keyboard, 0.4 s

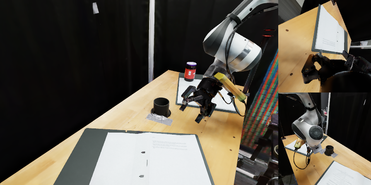R 194 374 459, -58 70 -43, -77 -63 1, 88. Camera 474, 0 50 87, 100 1 0

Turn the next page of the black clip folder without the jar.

> f10 s48 k3 e1 j3 x1
